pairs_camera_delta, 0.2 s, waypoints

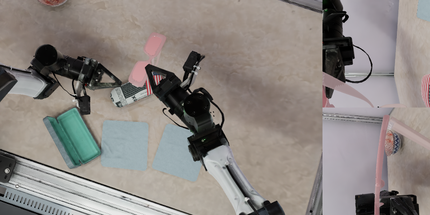R -26 -93 940, -64 -71 29, 20 21 96, 3. L -120 -66 1024, 95 31 -6, 1 15 99, 0. Camera 1125, 0 -14 -99

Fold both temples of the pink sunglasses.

R: position x=-19 y=+2 z=+11 rotation rx=+5.8 ry=-10.7 rz=-3.6 grip=-3 | L: position x=+2 y=+1 z=-2 rotation rx=+0.6 ry=+0.3 rz=-0.1 grip=+1
